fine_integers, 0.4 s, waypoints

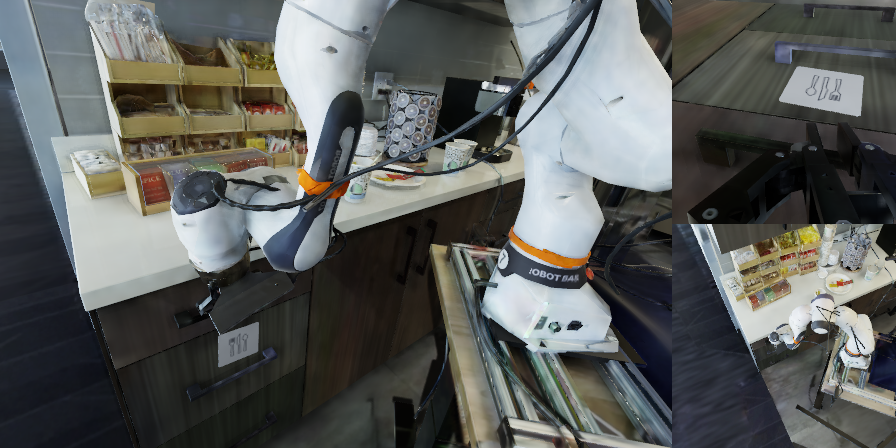R 534 29 -120, 5 -38 -92, 66 71 -25, 19. Camera 301 515 361, 9 -89 -46, -98 -15 9
53355,2872,-11957,10219,27264,-5039,1899

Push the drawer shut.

49739,6759,-7924,10375,27484,-4901,2701
